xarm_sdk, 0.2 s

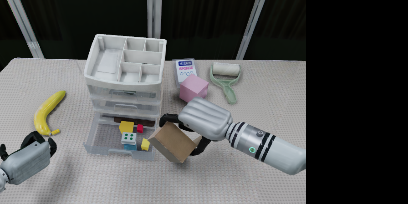R 326 -56 169, -19 56 -80, 54 75 40, 89, tips -22 78 134, -33 150 143, -33 83 87, -45 85 69, -60 80 59. L 331 339 108, 77 50 -40, 40 -86 -32, 100, tips -9 69 141, 5 157 147, 14 81 85, 30 86 76, 47 84 69. Camera -1 -1 714, 63 1 -78, 4 -100 1
right.set_servo_cartesian([325.8, -55.8, 168.7, 153.8, -26.3, 156.5])
right.set_gripper_position(711)
right.move_thumb(-21.9, 77.5, 134.4)
right.move_index(-32.6, 150.4, 143.0)
right.move_middle(-33.0, 82.6, 87.4)
right.move_ring(-44.7, 84.7, 69.0)
right.move_little(-60.2, 79.5, 59.2)
left.set_servo_cartesian([330.6, 338.6, 108.2, -141.6, -59.5, -9.4])
left.set_gripper_position(810)
left.move_thumb(-9.1, 69.3, 140.8)
left.move_index(4.7, 157.2, 146.8)
left.move_middle(13.8, 81.1, 85.0)
left.move_ring(30.0, 85.6, 76.0)
left.move_little(46.7, 83.5, 69.5)

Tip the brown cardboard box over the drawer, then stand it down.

right.set_servo_cartesian([321.2, -86.6, 153.6, 156.1, -9.7, 160.3])
right.set_gripper_position(366)
right.move_thumb(-22.0, 77.0, 134.8)
left.set_servo_cartesian([330.5, 338.7, 108.1, -141.7, -59.5, -9.3])
left.set_gripper_position(848)
left.move_thumb(-9.1, 70.1, 140.4)
left.move_index(4.7, 156.5, 147.0)
